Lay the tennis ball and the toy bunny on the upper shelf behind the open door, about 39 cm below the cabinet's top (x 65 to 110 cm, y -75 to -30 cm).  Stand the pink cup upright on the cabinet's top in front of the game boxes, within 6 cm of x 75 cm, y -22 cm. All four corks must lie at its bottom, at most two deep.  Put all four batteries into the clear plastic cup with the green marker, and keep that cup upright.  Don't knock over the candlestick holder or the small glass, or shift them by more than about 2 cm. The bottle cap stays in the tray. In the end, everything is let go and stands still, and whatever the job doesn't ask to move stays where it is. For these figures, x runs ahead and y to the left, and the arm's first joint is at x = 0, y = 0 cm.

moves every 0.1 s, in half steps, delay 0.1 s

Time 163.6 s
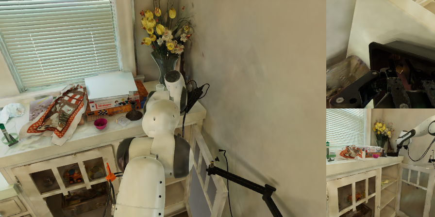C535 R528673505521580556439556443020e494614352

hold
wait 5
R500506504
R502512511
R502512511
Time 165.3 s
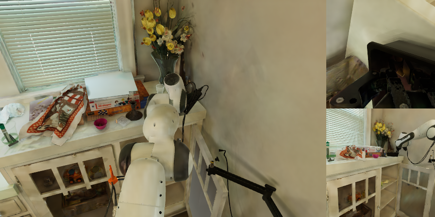C535 R529676508522579558440558444020e494621355

R503508498495502503480
R504508495494502501480
R504508495495500503483
R504508495495500503490
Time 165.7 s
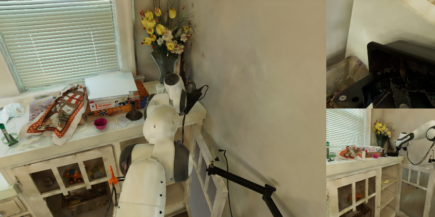C535 R529676509522579557440558444010e494623355

R503508494495500503490
R503508494495500503490
R501508495
R501508497
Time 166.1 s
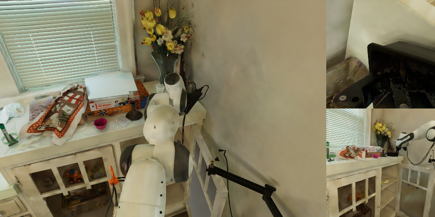C535 R529676508522580556439557444010e495623355

R501508497
R499508498
R499508498
R498496497
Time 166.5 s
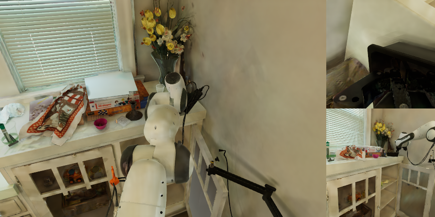C535 R529676508522580556439556444010e495624355

R497484495
R497464490
R496444489
R490404478
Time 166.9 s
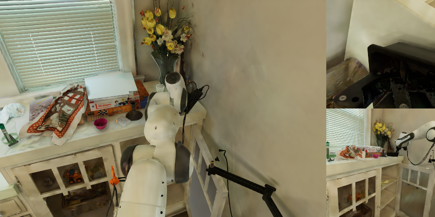C535 R529676508521580556439556444010e495622355

R483372471
R466350453
R448344435
R453386439
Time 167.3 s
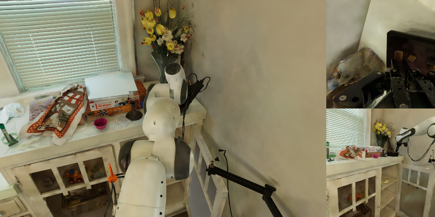C535 R527658507521579558439557445010e494614352

R466432446495500499490
R486472457495502499490
R499494466495504496490
R505498474498504497490
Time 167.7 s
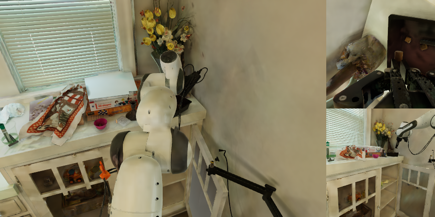C535 R522650503519580556439555443010e491604349

R504492479
R503488482
R502496483
R501512486
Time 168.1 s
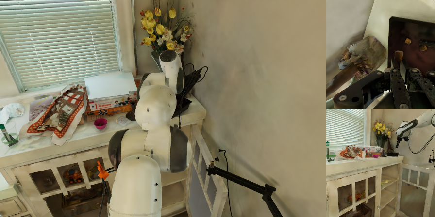C535 R523646501521579557440557444010e491601347

R501524490
R501526495
R501520502
R500508504
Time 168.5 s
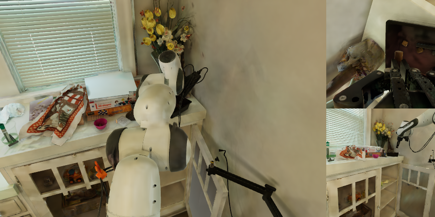C535 R523649499522580556439556444010e490599346

R500498504
R500496507
R500496507
R500496504
R501496506
R501496506
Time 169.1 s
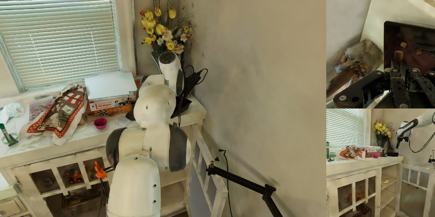C535 R523649499522580556439556444010e490599346

R500498504
R500502504
R502504503
R501504502
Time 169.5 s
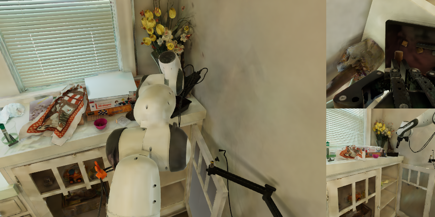C535 R523649500522580556439556444010e490599346

R501504502
hold
hold
hold
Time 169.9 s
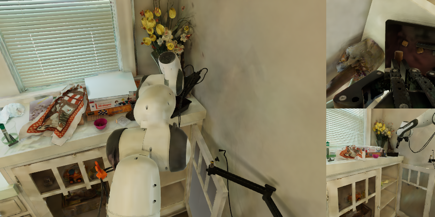C535 R523649500522580556439556444010e490600346

hold
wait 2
R475502489497502502490
R451502480496502505490
R425500470496504509490
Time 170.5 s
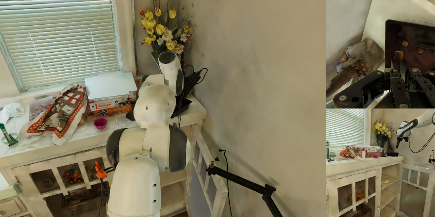C535 R521649500521580556439556444010e489599346

R407500459494506510490
R405498449493506511490
R407496441491506512490
R411498434491508512490
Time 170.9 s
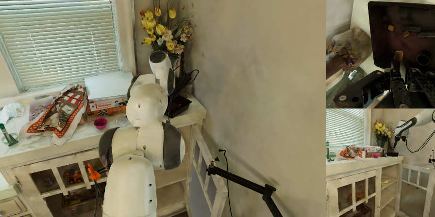C535 R507649499518582555435552445010e485596345

R411498431490508511490
R437500440492506507490
R437502440492506507490
R433504437493506508490
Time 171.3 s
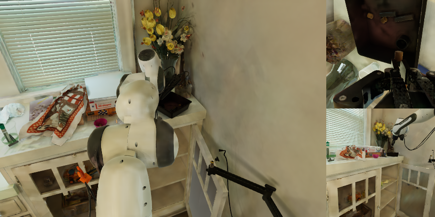C535 R495649494515584553431547445010e481591341

R422504434492506510490
R439502443493504508490
R433500442493504508490
R431500441493506508490
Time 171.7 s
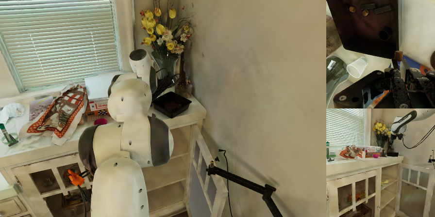C535 R485649490513585551427543446010e478588338

R419502436492506510490
R437502444492504507490
R433502442492504507490
R432502440493506508490
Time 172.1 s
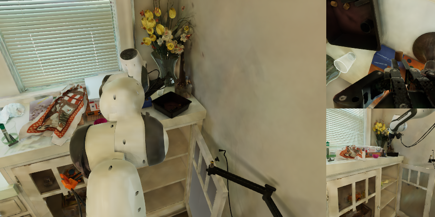C535 R474649486510587549424539447010e475585336

R422502437492506510490
R440502445493504508490
R434500443493504508490
R431502441493506508490
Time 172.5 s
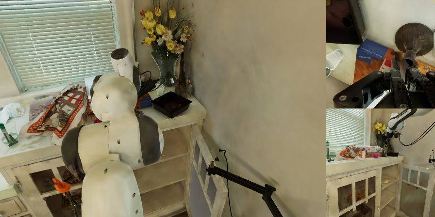C535 R463649483508588547422534448010e472584334

R419502436493506511490
R434502443495504507490
R432502443493504508490
R430502439493504508490
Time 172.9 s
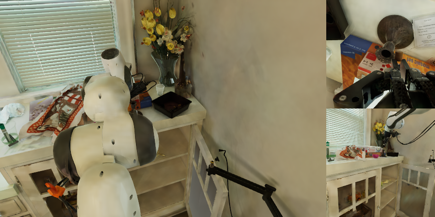C535 R453649479505589545419530450010e469582332

R419502436493504511490
R437502444493504508490
R434502443493504508490
R429502442493504508490
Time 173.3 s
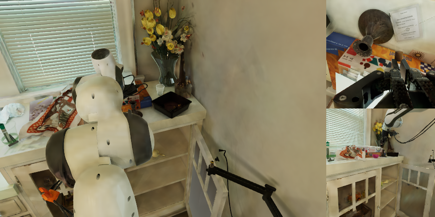C535 R442649475502590544416526452010e467581330

R417502437493504511490
R435502445493504508490
R434506443493504508490
R432510443494504510490
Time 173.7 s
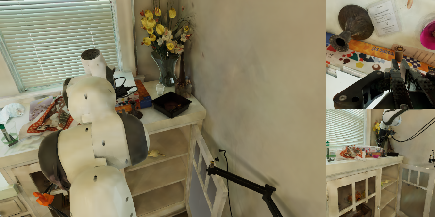C535 R431649471499591542414521453010e465580328

R426512441493504511490
R430534444493504511490
R436554447494504510490
R461572458495502507490
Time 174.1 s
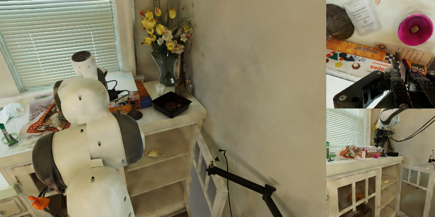C535 R421652466497592540412517455010e463580328

R481582472497500506490
R493580483
R498576489
R497564490
